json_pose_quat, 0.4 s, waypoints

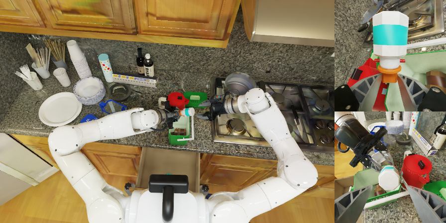R 492 -149 235, 23 76 -60, 95 -30 -2, 58. L 516 -55 164, 53 -61 -58, -81 -18 -56, 23. Camera -104 6 1113, 55 1 -83, 3 -100 1
{"right": {"position": [0.492, -0.149, 0.235], "rotation": [0.270, -0.725, -0.525, -0.355], "gripper": 0.058}, "left": {"position": [0.516, -0.055, 0.164], "rotation": [0.023, 0.617, -0.640, 0.457], "gripper": 0.023}}

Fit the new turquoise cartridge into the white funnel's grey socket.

{"right": {"position": [0.503, -0.106, 0.198], "rotation": [0.275, -0.720, -0.523, -0.364], "gripper": 0.059}, "left": {"position": [0.518, -0.057, 0.164], "rotation": [0.023, 0.618, -0.639, 0.458], "gripper": 0.000}}
